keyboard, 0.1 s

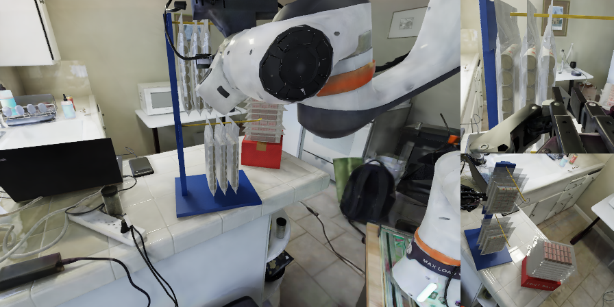R -24 21 556, -26 2 97, 97 -2 26, 16. Camera 466, 0 42 91, 100 0 0

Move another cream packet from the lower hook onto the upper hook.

> d4 f11
